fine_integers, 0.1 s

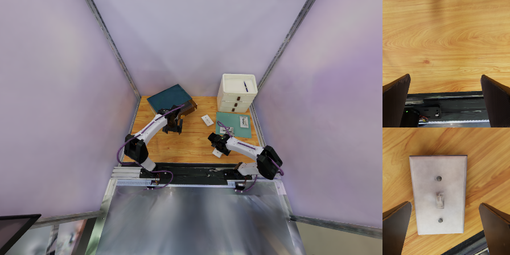R 182 -196 54, 38 -30 -87, -57 -82 3, 85. L 272 168 145, 24 -2 -97, -7 -100 0, 85. Camera -158 25 954, 50 1 -86, 2 -100 0
18157,-19576,5375,27471,-8503,6995,8465,27197,16835,14531,31075,-1143,3866,8516

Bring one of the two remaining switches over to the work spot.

18657,-19118,4420,27614,-8493,7148,8540,27194,16843,14536,31090,-1116,3840,8540
